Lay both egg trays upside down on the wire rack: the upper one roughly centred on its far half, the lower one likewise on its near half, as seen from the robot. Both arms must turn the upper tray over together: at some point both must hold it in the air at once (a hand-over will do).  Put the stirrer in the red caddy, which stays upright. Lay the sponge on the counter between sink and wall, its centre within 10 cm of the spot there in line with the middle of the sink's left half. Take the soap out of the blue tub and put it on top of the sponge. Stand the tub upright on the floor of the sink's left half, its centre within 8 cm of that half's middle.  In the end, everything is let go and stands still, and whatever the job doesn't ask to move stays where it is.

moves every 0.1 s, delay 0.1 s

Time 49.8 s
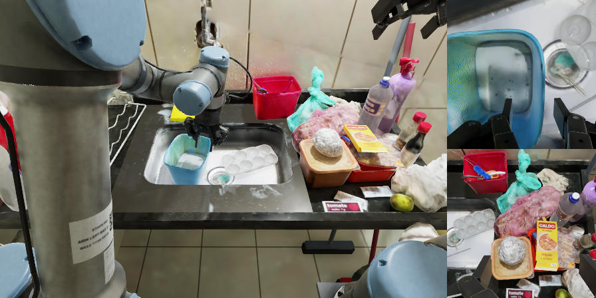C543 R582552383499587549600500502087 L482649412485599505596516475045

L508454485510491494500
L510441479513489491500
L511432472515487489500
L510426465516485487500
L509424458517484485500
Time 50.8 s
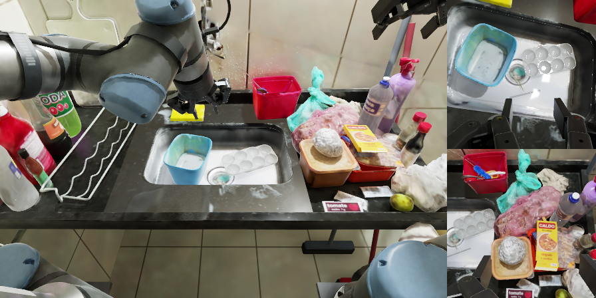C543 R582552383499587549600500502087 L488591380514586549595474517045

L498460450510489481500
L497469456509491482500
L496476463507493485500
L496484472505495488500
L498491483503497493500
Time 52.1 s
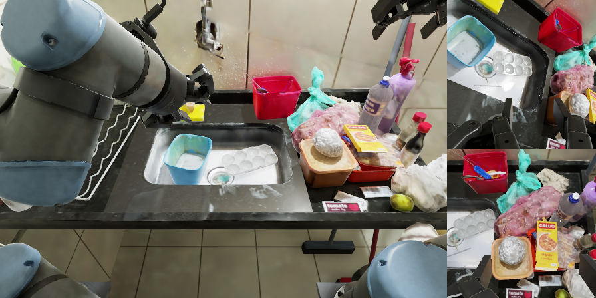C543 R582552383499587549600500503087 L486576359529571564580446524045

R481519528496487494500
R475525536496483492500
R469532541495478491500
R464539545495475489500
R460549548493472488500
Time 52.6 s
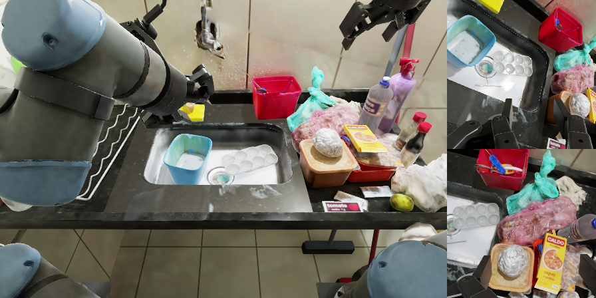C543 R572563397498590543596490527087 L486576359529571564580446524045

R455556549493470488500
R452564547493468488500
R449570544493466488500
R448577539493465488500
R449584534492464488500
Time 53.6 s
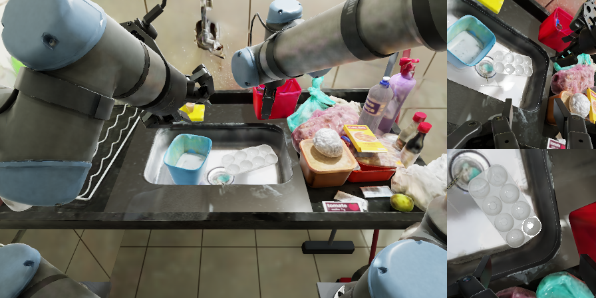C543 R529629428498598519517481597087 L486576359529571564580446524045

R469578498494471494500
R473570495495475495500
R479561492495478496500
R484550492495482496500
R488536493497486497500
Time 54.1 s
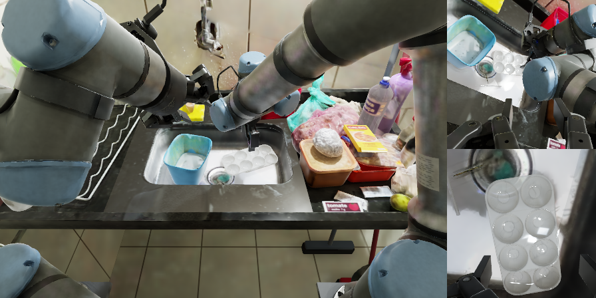C543 R517663426501600509473491596087 L486576359529571564580446524045

R493522496498492499500
R497510498499497500500
R500503499
hold
hold
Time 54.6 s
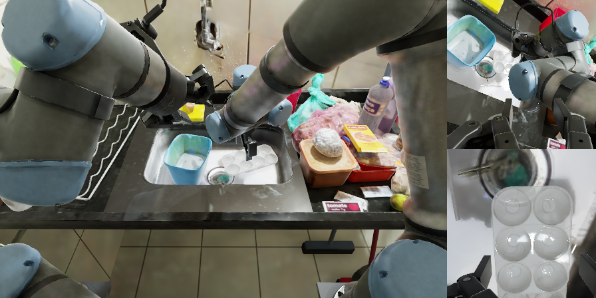C543 R515668425501600508466493594087 L486576359529571564580446524045

hold
R500506501500500499460
R499512502499500498460
R499511502499500498460
R499511501499500498463
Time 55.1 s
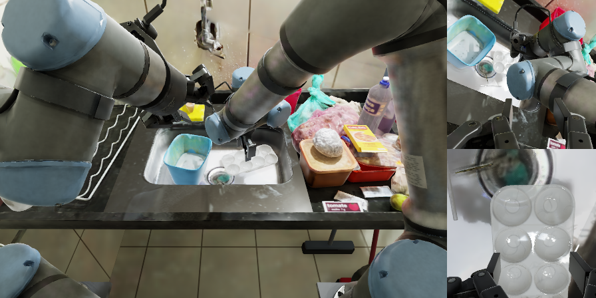C543 R515671425503600507466494594063 L486576359529571564580446524045

R499513501499500497478
R499512501499500498487
R499512501
R501513500
R501515500
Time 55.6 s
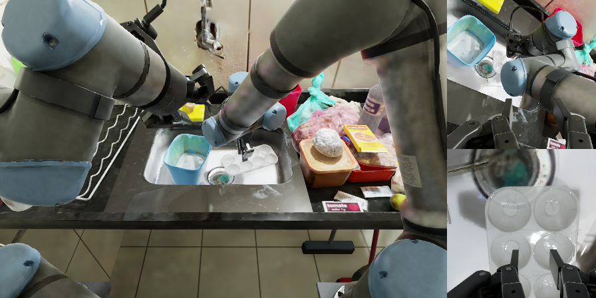C543 R514676426505600506466496594033 L486576359529571564580446524045

R501512500
R501509500
R501508500
R501506500
R501505500
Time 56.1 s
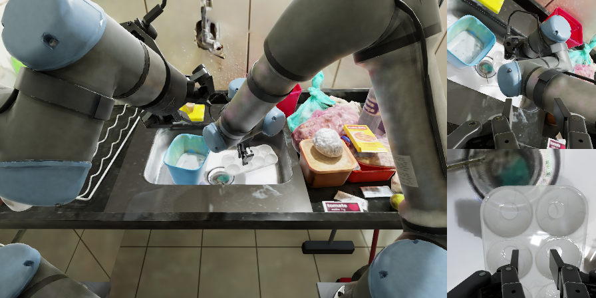C543 R515680426505600506466496594033 L486576359529571564580446524045

R501504500
R500503500
hold
R500501499500500500466
R500500500500500500466
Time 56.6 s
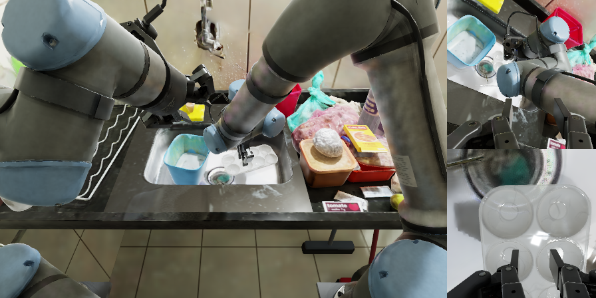C543 R515681426505600506466496594033 L486576359529571564580446524045

R500500500500500500467
R500500500500500500476
R500500500500500500476
R500500500500500500476
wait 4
R500494500
R500488500
R500483500
R499486500
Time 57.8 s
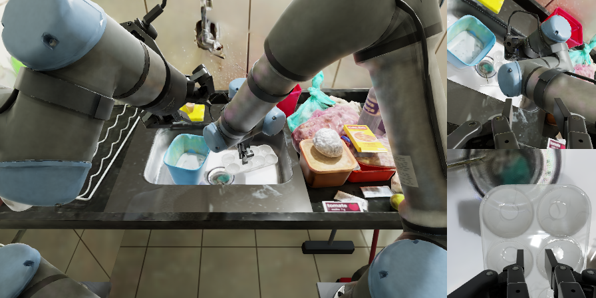C543 R515679426505600506466496594023 L486576359529571564580446524045

R499486500
R499485500
R499482501
R499486501
R499491501
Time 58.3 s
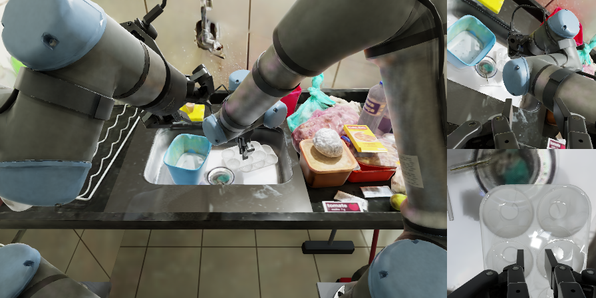C543 R515672426505600506466496594023 L486576359529571564580446524045

R500497500
R500498500
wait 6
R497496497499502501490
R491485488498507506490
R482469475495514513490
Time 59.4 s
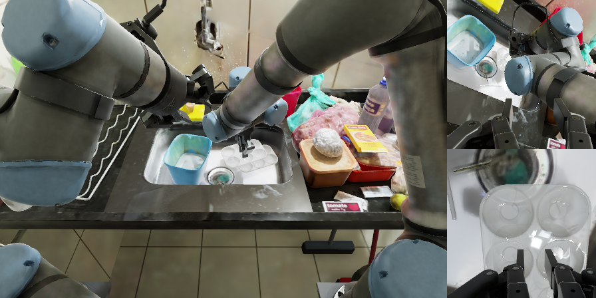C543 R514669425504600505469497595023 L486576359529571564580446524045

R474451461492520519490
R469437449488525523490
R467425439484527525490
R468418432480528526490
R471413428477527526490
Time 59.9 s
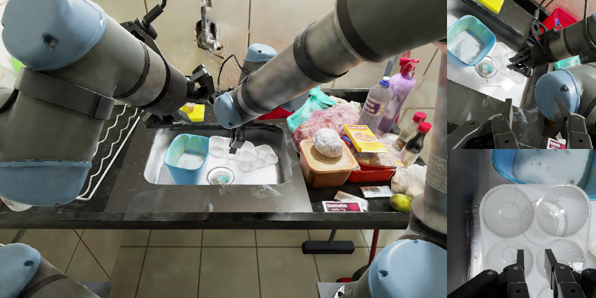C543 R502645405473596492500509600023 L486576359529571564580446524045

R476415428475525524490
R482420432475521521490
R488431441478516517490
R493446454482512513490
R497466471488507508490
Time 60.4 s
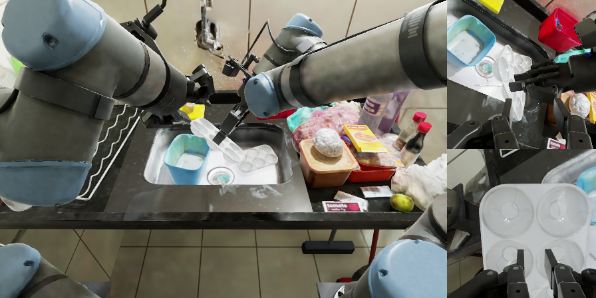C543 R493607372436573474524550583023 L486576359529571564580446524045

R499485487494503503490
R500497497
hold
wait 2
R498496502499502502490
R493483507496507505490
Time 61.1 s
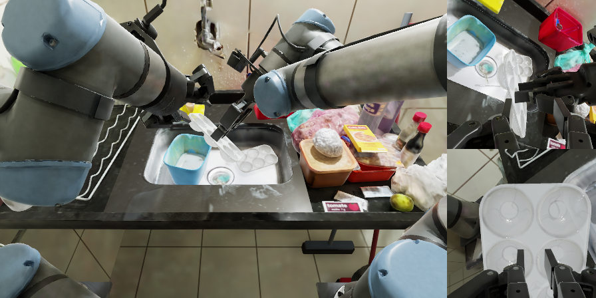C543 R493603369433569472525555579023 L486576359529571564580446524045

R488467512492512509490
R486457514489515512490
R488457512489513512490
R493469508492509509490
R497485504496504504490
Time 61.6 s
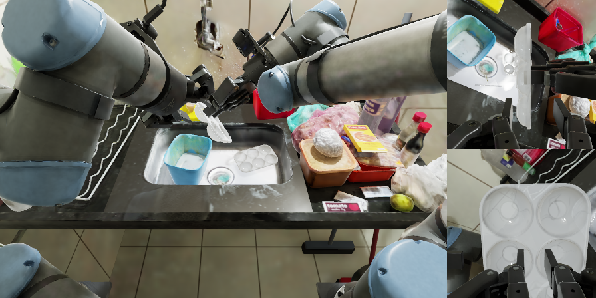C543 R488589374420555477529569567023 L486576359529571564580446524045

R499496502
hold
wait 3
L501504504
L503509508501501501500
L504513510
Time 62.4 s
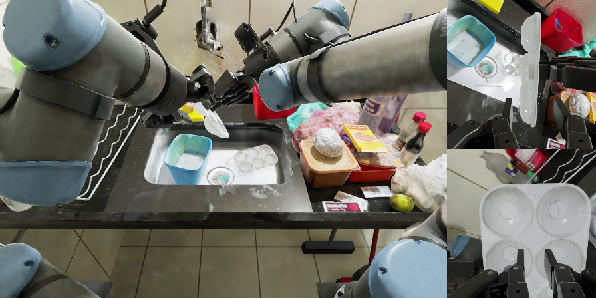C543 R488586374418553478528571565023 L487577360529571564580446524045

L504514510501502502500
L503509507
L503509507
L504509507
L504511508
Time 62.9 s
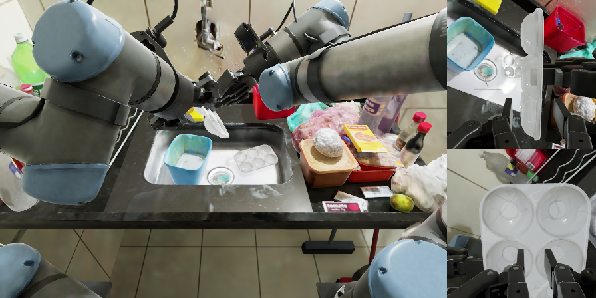C543 R488586374418553478528571565023 L488581363529571564582447522045

L504510508
L503508507
L503506505
L501503503500500500460
L501502501500500500460
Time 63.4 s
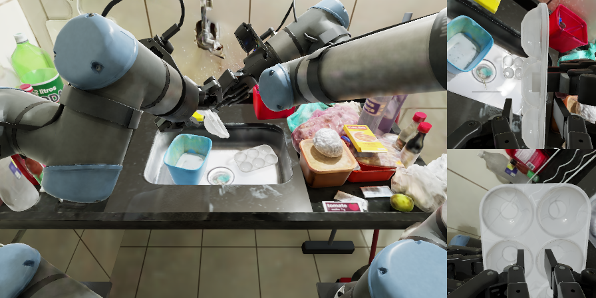C543 R488586374418553478528571565023 L490585366529571564582447522045

L500501500500500500460
L500501499500500500471
L500500499500501500481
L500500499500501500481
R501500500500500500514 L501500499500501500481
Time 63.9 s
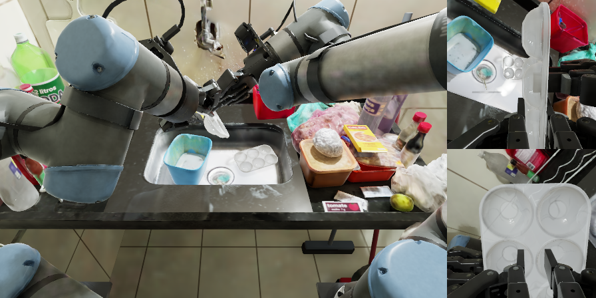C543 R488586374418553478528571565023 L489585367529571564582447522019

R501500500500500500513
R501500500500500500513
R500500500500500500508
R503498501
R505497501
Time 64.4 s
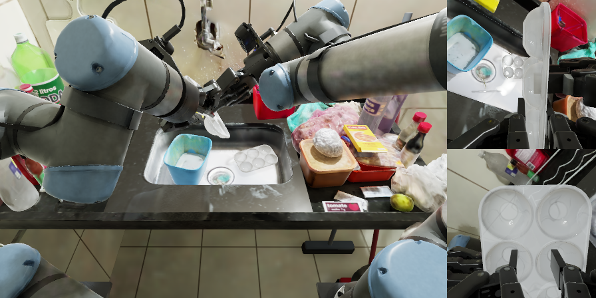C543 R488586374418553478528571564036 L490585366529571564582447522019

R507495502
R506495501
R505495502
R505496501
R504497501
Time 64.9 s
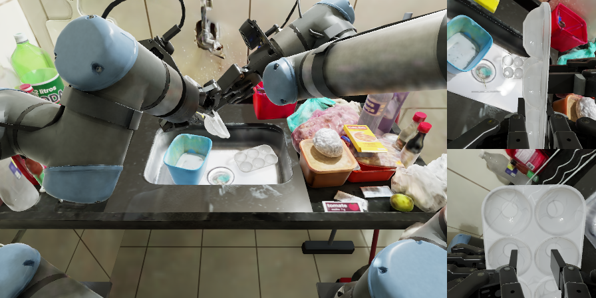C543 R490585375418553478529571564036 L490585366529571564582447522019

R504498500
R503498501
R503497501
R503497501
R503497500
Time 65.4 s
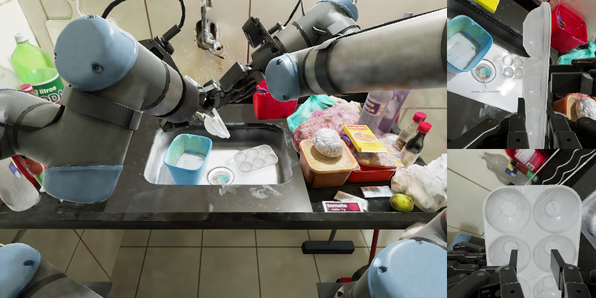C543 R492584376418553478529571564036 L490585366529571564582447522019

R503498500
R502498500
R502498501
R502497501
R503497501
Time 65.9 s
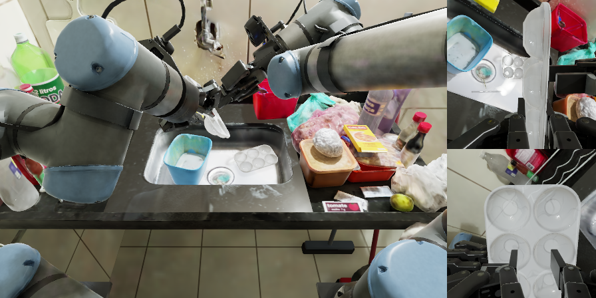C543 R493583376418553478529571564036 L490585366529571564582447522019

R502498500
R502498500
R502498500
R503498501
R502498501
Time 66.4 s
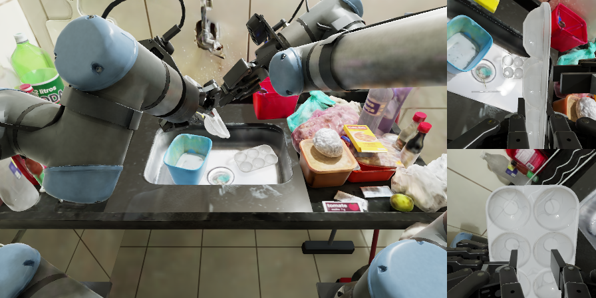C543 R494583376418553478529571564036 L490585366529571564582447522019

R501498500
hold
hold
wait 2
L495503507499499503490
L482511524497497512490
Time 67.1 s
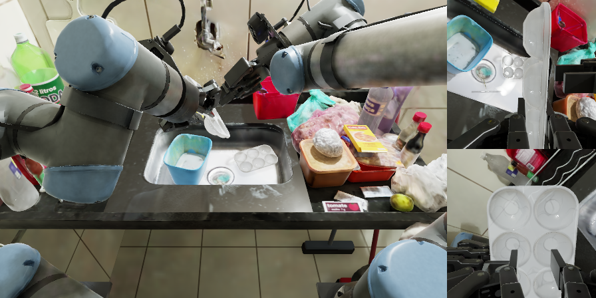C543 R494582376418553478528571565036 L490585366529571564582447522019

L463521546494495525490
L445529564490495537490
L430533571485497544490
L421533570480499547490
L419531563477502546490
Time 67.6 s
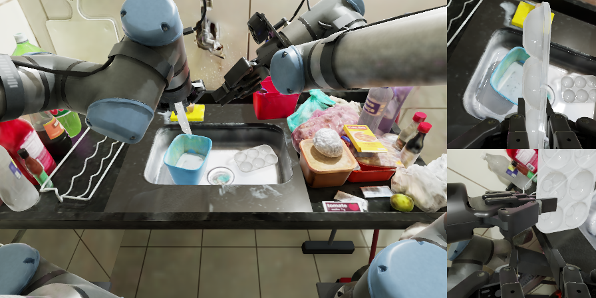C543 R494582376418553478528571565036 L468596389488584553595494531019

L426526554476503541490
L440520541479504532490
L461511526485502521490
L483505511493501509490
L496501504498500502490
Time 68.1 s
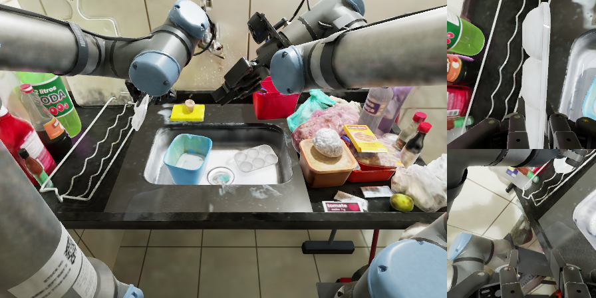C543 R494582376418553478528571565036 L441605409446579528584550520019

hold
hold
hold
hold
L496503504499500502490
L485510516497500509490
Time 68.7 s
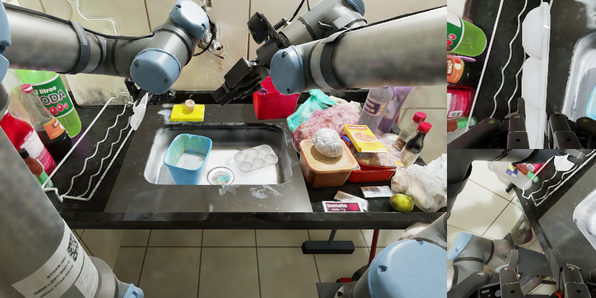C543 R494582376418553478528571565036 L440605409445579527584551520019

L470519531495500517490
L457529545492500525490
L449537550489500529490
L447542550487500531490
L450544544486501531490
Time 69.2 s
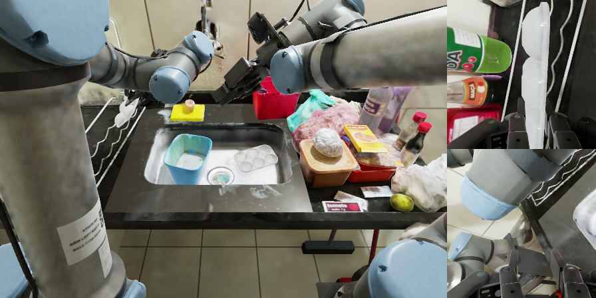C543 R494582376418553478528571565036 L424617425423561519563576512019

L457542536487501528490
L467535526488501523490
L479523516492501514490
L491511507496500506490
L498503503
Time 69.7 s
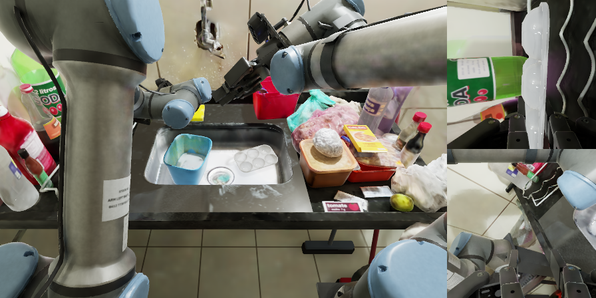C543 R494582376418553478528571564036 L408632437406533512533594496019

hold
hold
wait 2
L500506500
L500512500
L500517500
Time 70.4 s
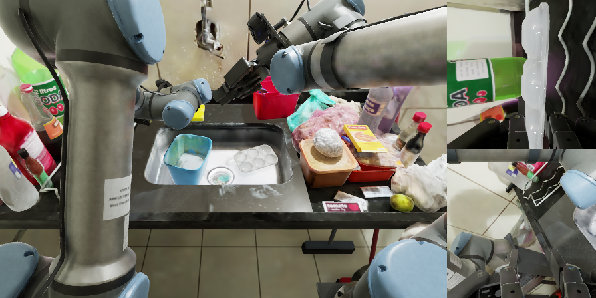C543 R494582376418553478528571564036 L408633438406533512533594496019

L500513499
L500510499
L500507499
L500507500
L500506500
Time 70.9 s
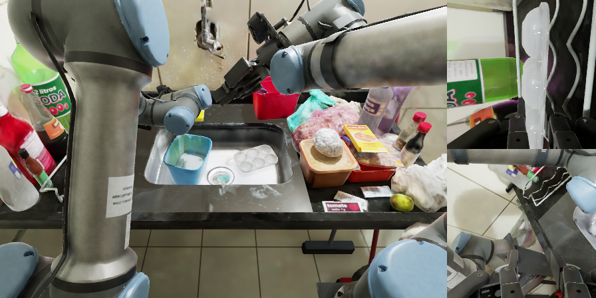C543 R494582376418553478528571564036 L408638438406533512533594496019

L500505500
L500504500
hold
hold
L500500500500500500515
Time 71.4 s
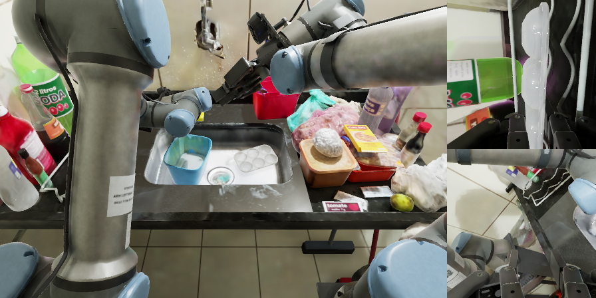C543 R494582376418553478528571564036 L408640438406533512533594496019

L500500500500500500515
L500500500500500500515
L500500500500500500508
L505497499
L510494498
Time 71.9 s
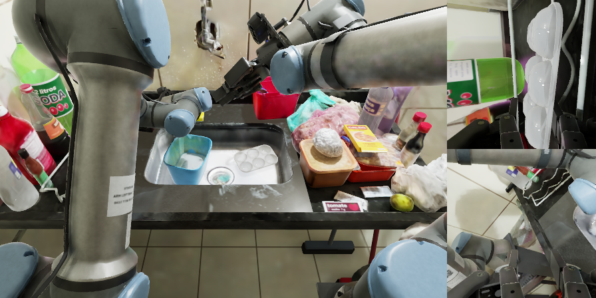C543 R494582376418553478528571564036 L408640438406533512533594496034

L509493499
L509492499
L510492499
L509493499
L508491500501501500511
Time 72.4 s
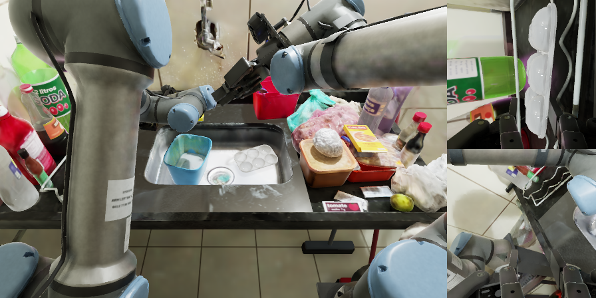C543 R494582376418553478528571564036 L413637437406533512532594495034

L507488500501500500511
L510484499500500500511
L509485499
L506491499
L503495500
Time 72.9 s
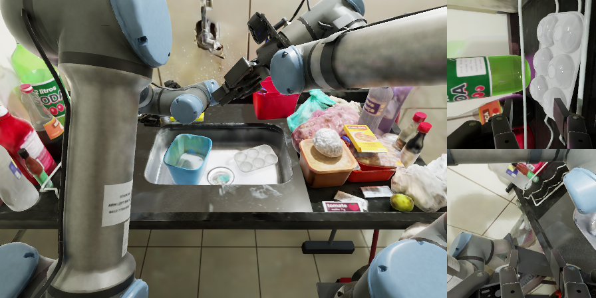C543 R494582376418553478528571564036 L416633437406533512532594495045

hold
hold
L502497499502500499500
L506491495505500496500
L512483488509499491500
L519475480512498486500
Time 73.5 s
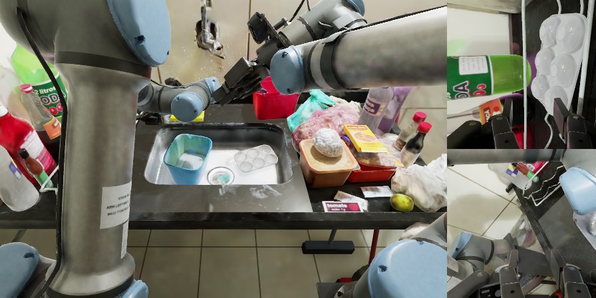C543 R494582376418553478528571564036 L417631436407535513535594499045

L526469474516497481500
L533464468519497476500
L539461462521497472500
L545459456522497469500
L550458452523497467500
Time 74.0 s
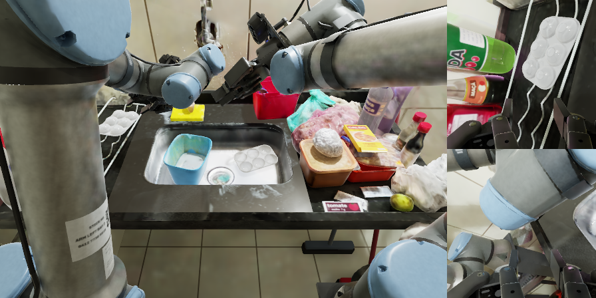C543 R494582376418553478528571564036 L431616423423560522564573524045

L555457448523498464500
L558458444521500463500
L560458440519502462500
L559459437517503462500
L557460436516504462500
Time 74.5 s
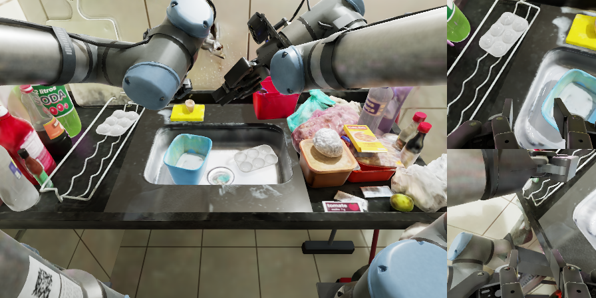C543 R494582376418553478528571564036 L457597398464582545590517541045

L554463435513505464500
L549467437511506467500
L543470440508507471500
L535475446507507475500
L528479454505507479500
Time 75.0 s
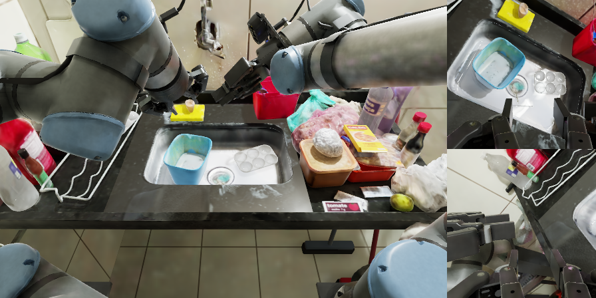C543 R494582376418553478528571564036 L479581371512578562587462531045

L520485465504505485500
L512491478502503491500
L505497490501501496500
L501500498
hold
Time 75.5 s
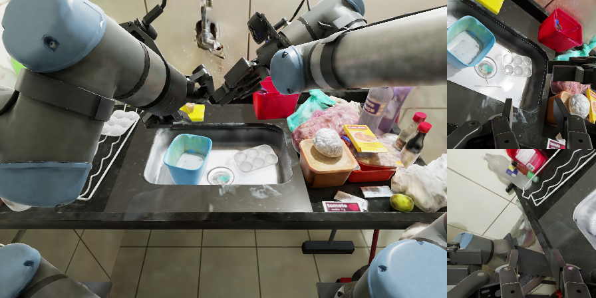C543 R494582376418553478528571564036 L486576359529571564580445524045

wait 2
R500504503501500499500
R501514510504499497500
R502529520509497493500
R503544530514494490500
R506556537518491486500
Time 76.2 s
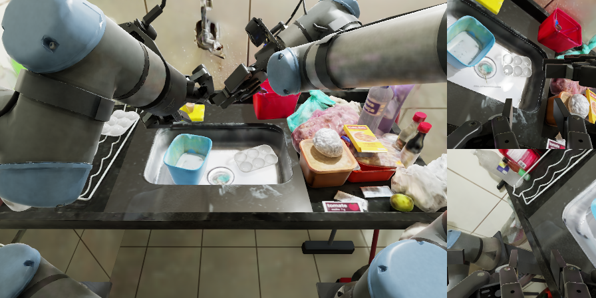C543 R495589380422559480531565570036 L486576359529571564580445524045

R510567543521488483500
R515575547523485480500
R520581550523482478500
R526583551522479477500
R530582550521476475500
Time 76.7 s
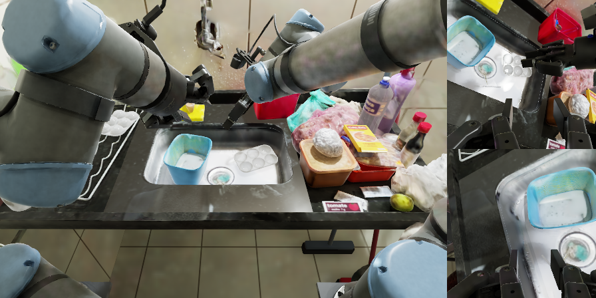C543 R502624403449586491524524594036 L486576359529571564580445524045

R533579547519474475500
R535574544516473475500
R536567540513474476500
R534559535510475477500
R531549529508477479500
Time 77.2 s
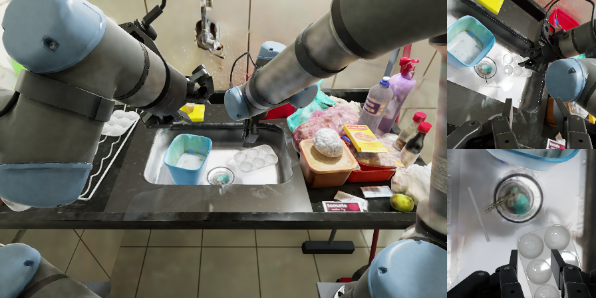C543 R518656422487599501487497599036 L486576359529571564580445524045

R526539524505481482500
R520529517503485486500
R511518511502491492500
R505508504501496497500
R500502501
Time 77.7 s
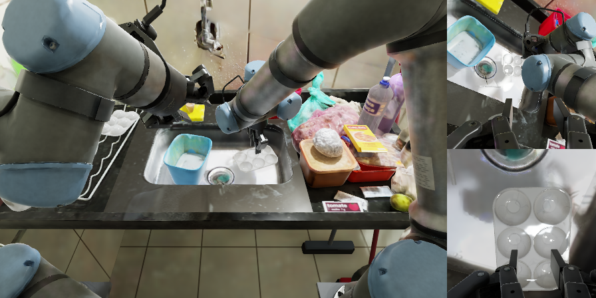C543 R526668430505600506466496594036 L486576359529571564580445524045

hold
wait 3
R500506500
R501512501
R501514501
R501514500
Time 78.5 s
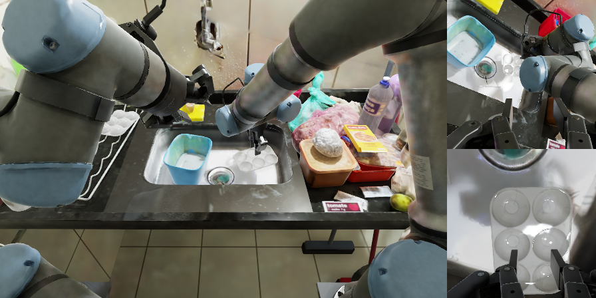C543 R526671430505600506466496594036 L486576359529571564580445524045

R501515500
R501514500
R502514501
R502514501
R502514501
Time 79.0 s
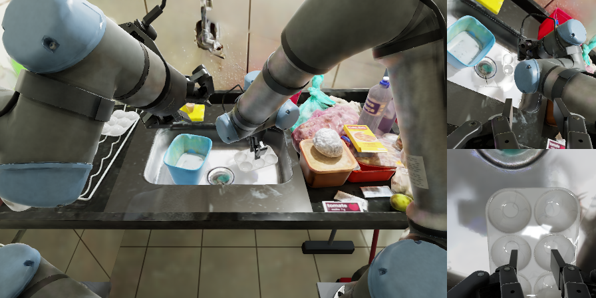C543 R526676430505600506466496594036 L486576359529571564580445524045

R501511500
R501509501
R501508501
R501507501
R501504501
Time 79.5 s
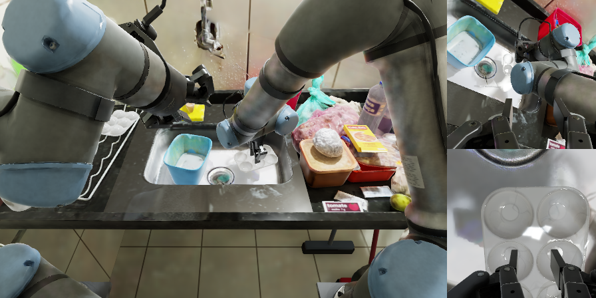C543 R526681430505600506466496594036 L486576359529571564580445524045

R501503501
hold
hold
R500500500500500500464
R500500500500500500464
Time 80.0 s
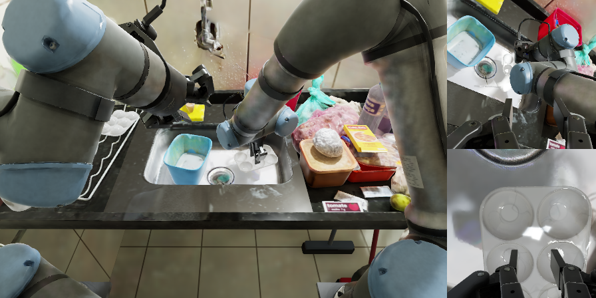C543 R526682430505600506466496594035 L486576359529571564580445524045

R500500500500500500465
R500500500500500500475
R500500500500500500475
R500500500500500500475
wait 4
R500494500
R500488500
R500483500
R500486501
